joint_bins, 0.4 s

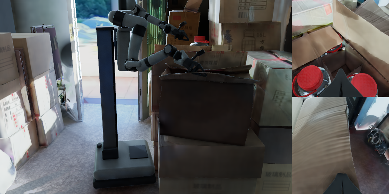R joints 17 12 44 -132 -6 57 -21, 453 -535 994, 72 -49 -49, -43 -87 23, 0. L joints -53 71 -64 -117 66 4 -6, 540 115 1104, 65 -64 -41, -70 -71 0, 0. Torso joints 709. Base. Camera -63 -1870 1370, 13 93 -34, 99 -14 0

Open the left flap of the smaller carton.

128 128 128 113 141 154 111 0 128 128 128 128 128 128 128 0 128 128 128 128
